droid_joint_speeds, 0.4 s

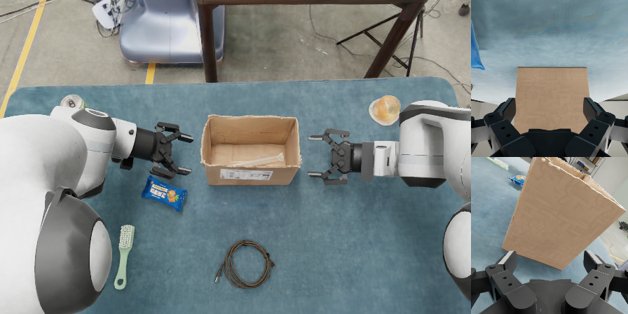R joints -10 39 -5 -113 81 105 131, 584 -178 72, 19 92 -35, 87 1 50, 85. L joints -1 38 10 -109 -70 108 -80, 582 146 74, 0 -85 -53, 100 0 0, 85. Camera 230 30 864, 40 -1 -91, 0 -100 1

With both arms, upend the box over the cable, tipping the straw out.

[0.07, -0.04, 0.07, -0.08, 0.12, 0.10, -0.02, 0.00, -0.08, 0.01, -0.04, 0.01, -0.05, 0.05, -0.04, 0.00]
